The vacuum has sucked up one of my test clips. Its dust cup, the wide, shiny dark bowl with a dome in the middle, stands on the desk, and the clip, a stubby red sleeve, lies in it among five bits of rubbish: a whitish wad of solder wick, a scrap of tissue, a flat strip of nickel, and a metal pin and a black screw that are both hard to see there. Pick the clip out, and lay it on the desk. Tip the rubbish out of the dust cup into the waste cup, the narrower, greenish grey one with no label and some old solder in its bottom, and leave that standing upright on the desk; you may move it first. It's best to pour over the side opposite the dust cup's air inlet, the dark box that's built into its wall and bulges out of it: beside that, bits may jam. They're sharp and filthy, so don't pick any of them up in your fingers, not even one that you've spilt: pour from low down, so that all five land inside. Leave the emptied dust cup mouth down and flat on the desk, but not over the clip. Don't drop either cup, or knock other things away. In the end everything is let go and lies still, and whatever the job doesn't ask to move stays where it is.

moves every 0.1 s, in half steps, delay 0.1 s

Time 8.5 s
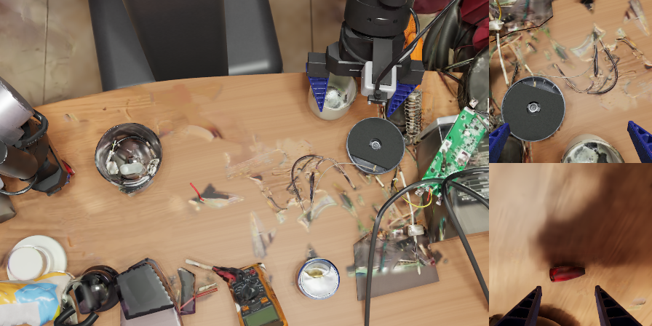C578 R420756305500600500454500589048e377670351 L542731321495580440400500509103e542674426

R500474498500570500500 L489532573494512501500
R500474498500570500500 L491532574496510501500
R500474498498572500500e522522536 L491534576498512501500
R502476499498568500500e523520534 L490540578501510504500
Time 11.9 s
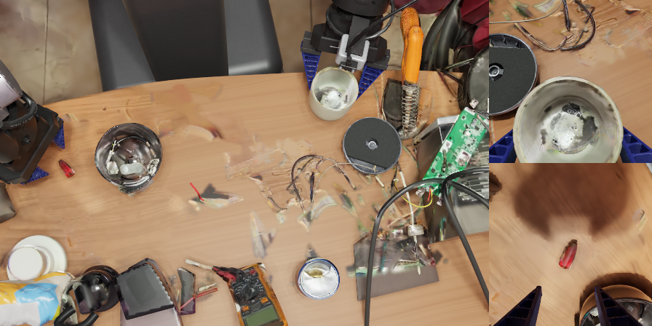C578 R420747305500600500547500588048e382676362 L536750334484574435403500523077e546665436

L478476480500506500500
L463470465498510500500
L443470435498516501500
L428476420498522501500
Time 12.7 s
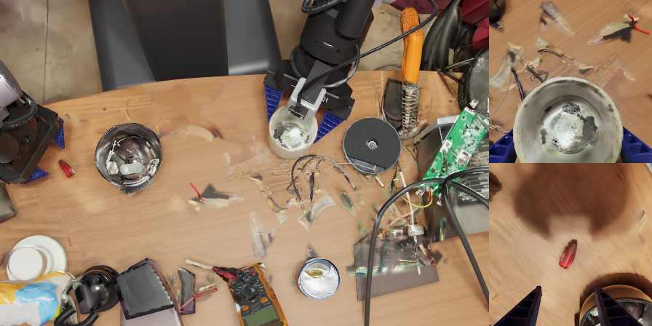C578 R420747305500600500547500588048e382676362 L514744311469574441411500546077e546679414

L436500411500522500500
L435500409498522501500
L439504410498520500500
L441504410500520500500
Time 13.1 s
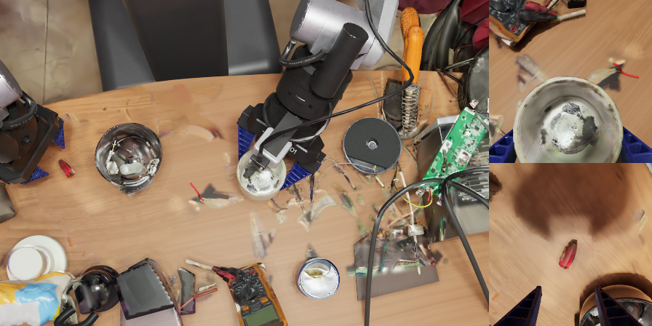C578 R420747305500600500547500588048e382676362 L502745293461574446419500559077e546684393

L444504421500518500500e505494388
L453508429500516500500e507486401
L466516451500512500500
L476518464498506500500
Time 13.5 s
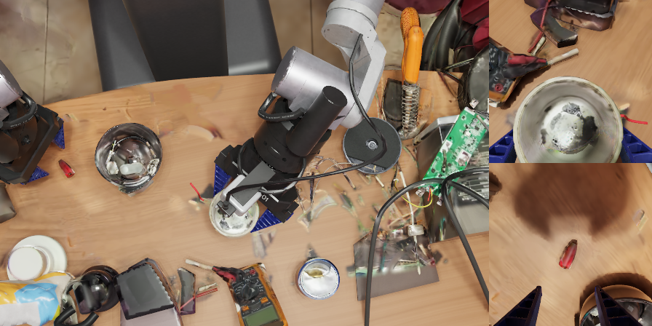C578 R420747305500600500547500588048e382676362 L492747279454574451427500568077e545684375

L486518482
L490514489e507492477
L497508495e516490483
L500504498
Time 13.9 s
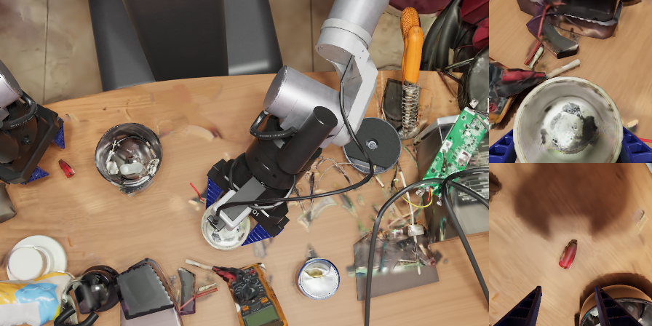C578 R420747305500600500547500588048e382676362 L490750277454574451427500569077e545683370

hold
hold
hold
hold
L499500498500502500521
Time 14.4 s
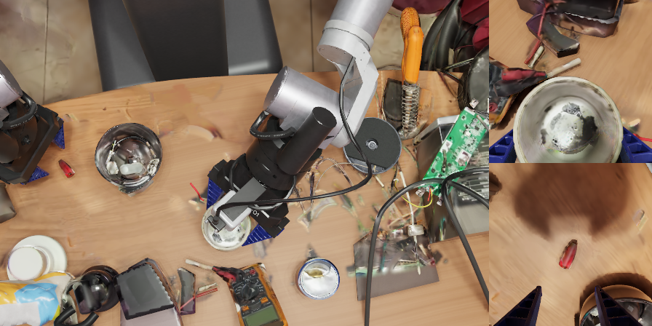C578 R420747305500600500547500588048e382676362 L490750277454574451427500569077e546682369

L499500498500502500521
L505494503500500500514
Re484488490 L510488509
Re480486489 L516476518502498500500e530494513
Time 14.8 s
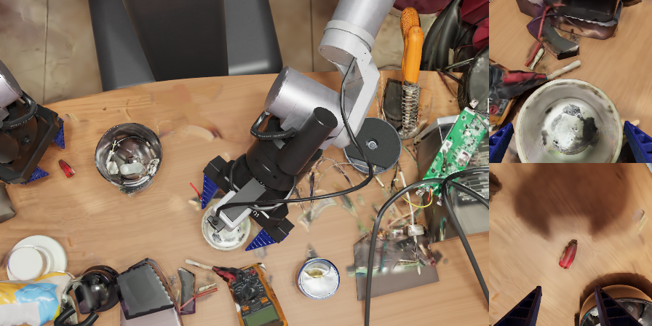C578 R420746305500600500547500588048e382676362 L490749277454574451428500569097e547682369

L521466523503496503500e534494520
L521458525512484511500
L521454525520470521500
Re482486490 L518452519529452533500
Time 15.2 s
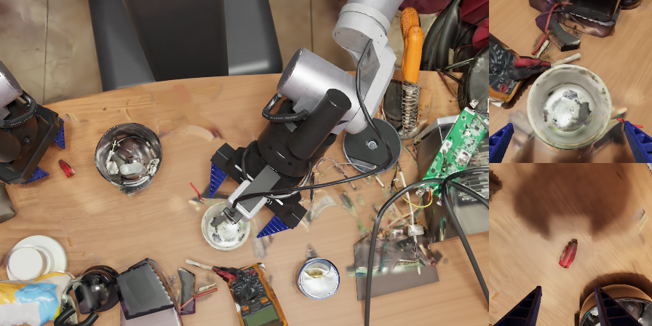C578 R420746305500600500546500589048e380675361 L494742281454574452422491561097e551681374

Re480484487 L515456514538440542500
L510458509544432549495
L513460507547426552495
L519464508547424554494
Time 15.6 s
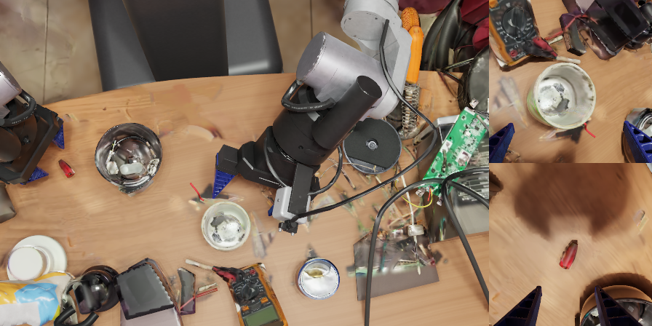C578 R420746305500600500547500589048e378673360 L498732284453574452415448505093e547684379

L520464511547426554500e487506520
Re484486488 L524468514548428556500e500502518
Re482486488 L526468512549430555500
L530470513550428557495
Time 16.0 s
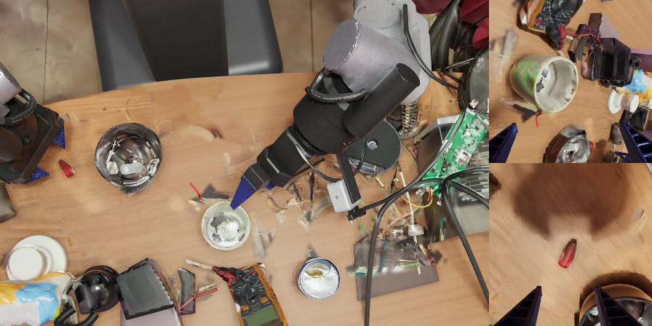C578 R420746305500600500547500588048e377672359 L502726286450571451449430450091e543685382

L530468511550430559495
L538472515550432559494e507500522
L540472515550432559500e519498525
R511498496500500500473 L545476517552436557500
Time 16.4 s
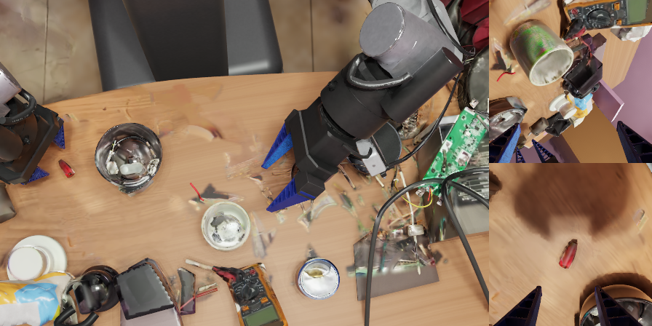C578 R420746305500600500547500589048e377672358 L508719288445567450514448416084e540686386

R520496492500500500473e501496478 L543474518553438562500
R540494487500500500484e514502466 L547476517555438564495
R552494481 L551478518555440564495e520496521
R567496477 L555480519557442565494e538492523
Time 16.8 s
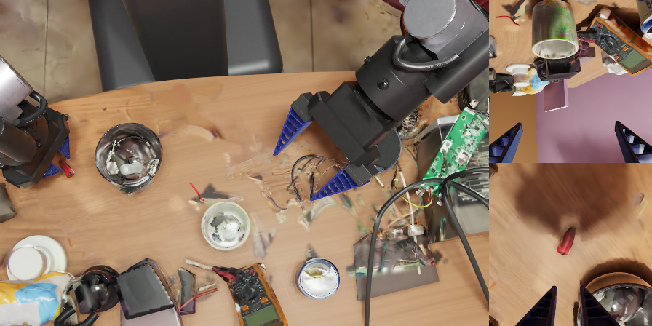C578 R427745303500600500547501588022e380673352 L518713292438559449569510428079e539686389

R569500475 L561486522559446563500
R562506480 L553486519552454557500
R551510483 L548486515544460549500
R533510489e517496469 L531488509529474533500e534490520
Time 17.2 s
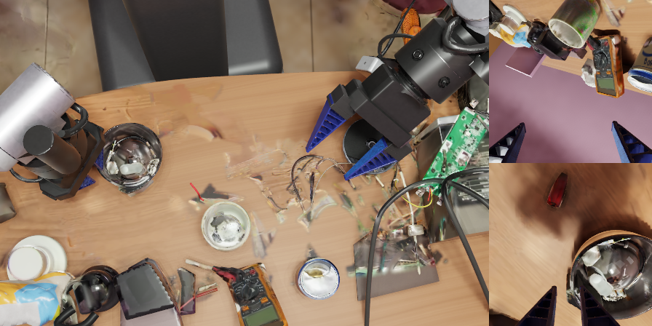C578 R440746298500600499547501588022e388675345 L529710296433552448572562470076e545685391

R522506493e504492472 L521494507519484523500e542486524
R505504495 L508504508510494511500
L501502502
hold
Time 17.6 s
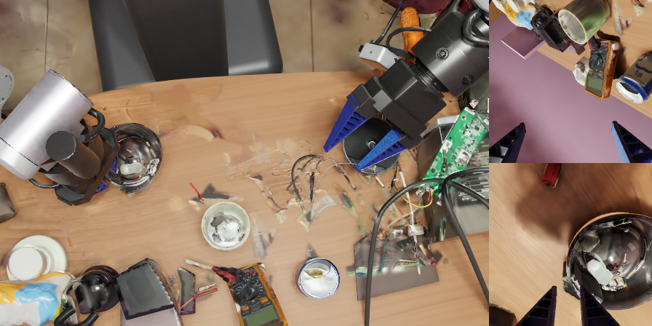C578 R443747297500600500546501589022e390675342 L531709297432550447567571480076e549684394

hold
R500510500
R500520498
R500534500
R500542500
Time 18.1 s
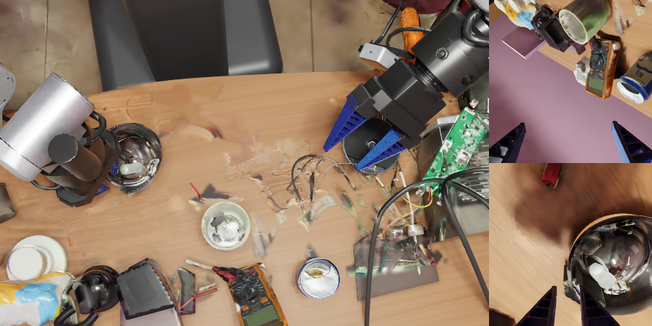C578 R443749297500600499547501588022e391675342 L531709297431550447567571480076e549684394

R499540504
R499534504
R499522504
R497514503
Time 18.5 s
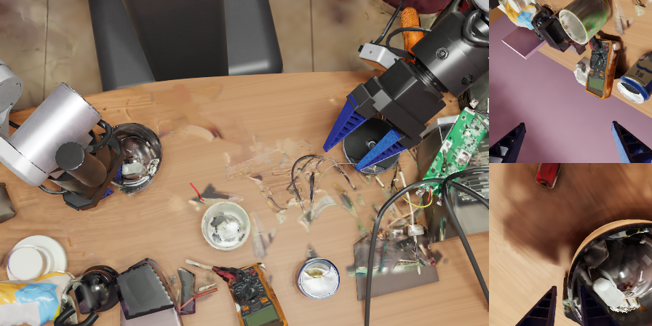C578 R443756297500600499547501588022e392676343 L531709297431550447567571479076e549684394

R500508502500502500478
R500504502500502500478
R501502502500500500490
hold
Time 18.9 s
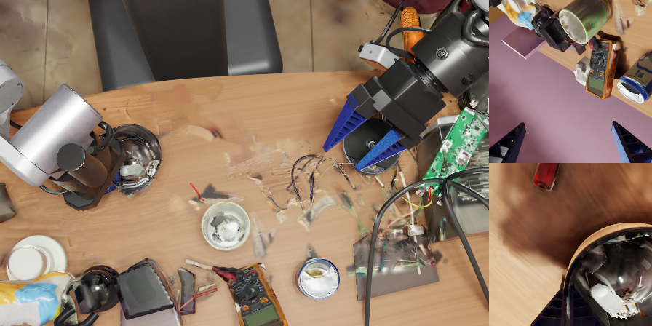C578 R443757297500600499547501588005e392677343 L531709297431550447567571479076e549684394

hold
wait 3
R501494502
R501488504
R503470505494500499496
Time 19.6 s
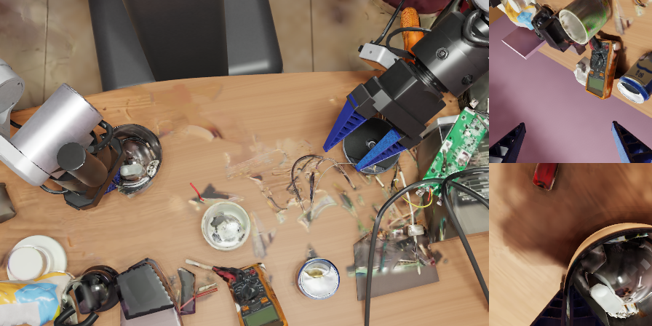C578 R443756297500600499547501588004e391677344 L531709297431550447567571479076e549684394

R503456505488500499497 Le518492512
R508438502475500502498 Le521492515
R514428501468498507498 L501506504
R524422503461496509498
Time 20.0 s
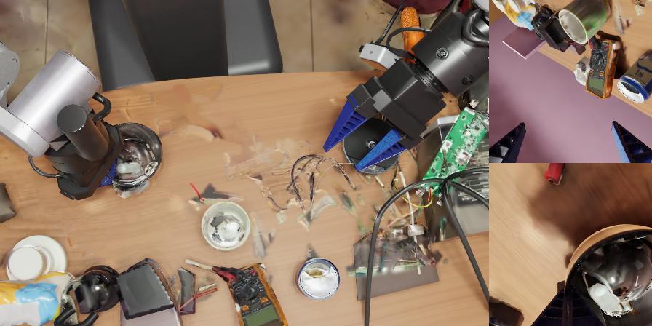C578 R444745297497599483547516587003e390677347 L531709297431550447567571479076e551683395

R530418497457498510498
R537420498457498510498
R543422493457496510498 Le516492510
R550430487460494503498e541520516 Le516492510
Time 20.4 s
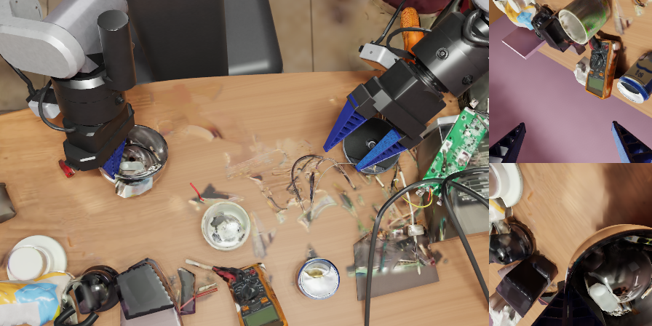C578 R449728295488587452544548576003e393679349 L531709297431549447567571479076e552683395

R555438482464494496498e539520526
R556458480477492484498
R559470475485488476498
R553484465493486468498
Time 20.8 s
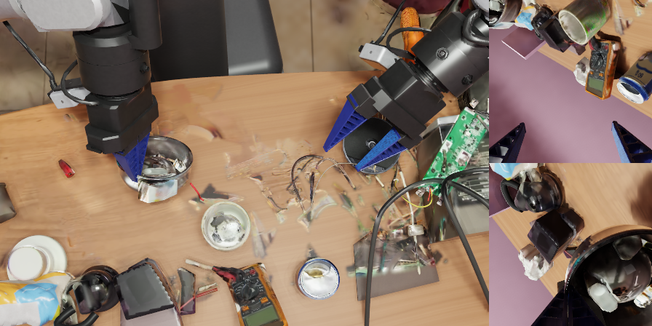C578 R460719291497578437544558569003e396681352 L531709297431550447567571479076e553682396

R552496463501482461498e459488515
R546504459506482458498e456484514
R542510461510484459498
R541514456515486462498 L497502497e509496504
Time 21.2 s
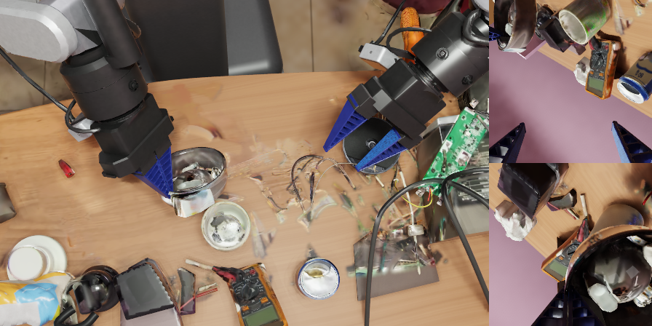C578 R473719283532575442549540578003e389677351 L531709297431550447567571479076e553682396

R545514455518484465498 L493504494e507496504
R551514450524484469498 L487510493
R551518448527484471498 L482512488
R552518446526484475498e526474422 L475514482
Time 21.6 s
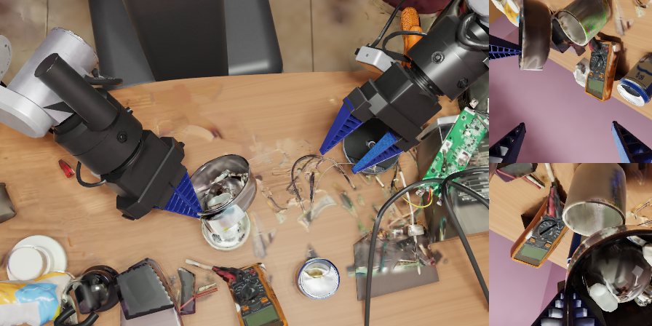C578 R485723276557573462544512589003e387672340 L529711296431550447567571480076e553682396

R549522450528486478498e540476423 L472516477
R547520456529488480498 L471518477
R539520456526490486498 L469518474
R530516466520492492498 L472516477
